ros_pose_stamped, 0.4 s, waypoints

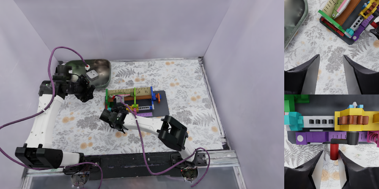R 255 84 74, 65 5 -76, 5 -100 -2, 29. L 327 229 253, 44 -44 -78, -76 -65 -6, 45. Camera -81 -27 966, 48 -3 -88, -4 -100 1
right_pose: {position: {x: 0.2554, y: 0.0837, z: 0.0742}, orientation: {x: -0.938, y: -0.022, z: -0.346, w: 0.021}}
right_gripper: {position: 0.0294}
left_pose: {position: {x: 0.3271, y: 0.2295, z: 0.2530}, orientation: {x: 0.854, y: -0.403, z: 0.309, w: 0.112}}
left_gripper: {position: 0.0451}

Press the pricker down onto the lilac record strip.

right_pose: {position: {x: 0.2388, y: 0.0664, z: 0.1118}, orientation: {x: -0.940, y: -0.025, z: -0.341, w: 0.011}}
right_gripper: {position: 0.0000}
left_pose: {position: {x: 0.3268, y: 0.2299, z: 0.2530}, orientation: {x: 0.853, y: -0.407, z: 0.309, w: 0.110}}
left_gripper: {position: 0.0468}
